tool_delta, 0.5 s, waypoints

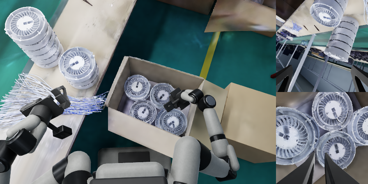R 173 1202 344, -40 92 -7, -56 -18 81, 15. L -275 712 233, -2 62 79, -86 39 -32, 89. Camera 1075, 0 95 32, 100 0 0

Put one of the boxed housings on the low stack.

R491493590520507507501 L500500500500500500499
